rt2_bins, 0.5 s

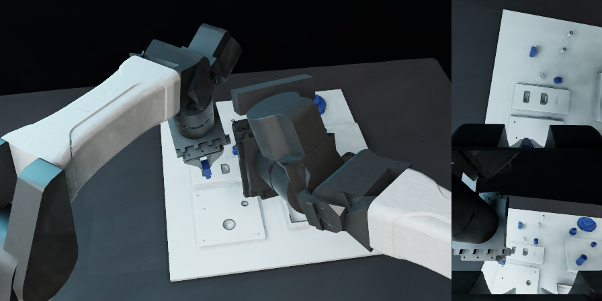R 305 -104 166, 84 14 -52, 16 -99 -2, 31. L 379 -34 105, 43 -5 -90, 9 -99 10, 9. Camera -112 -3 708, 64 -9 -76, -15 -99 -2

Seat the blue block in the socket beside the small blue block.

0 132 92 143 122 164 134 149 162 106 114 106 138 113 255
